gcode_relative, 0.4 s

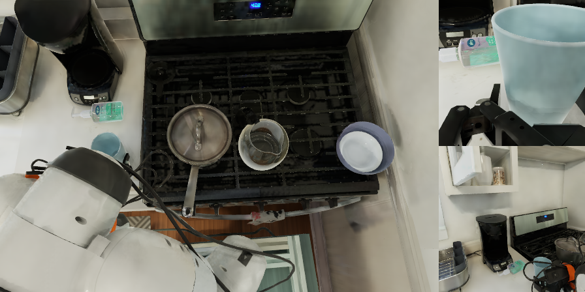R 387 318 81, 94 -17 -29, -17 -98 0, 82. Camera 102 -12 971, 32 -1 -95, -3 -100 0

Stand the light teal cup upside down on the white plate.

G91 G1 X7.2 Y-1.4 Z0.5 A-2.5 B-11.8 C0.1 S82.5
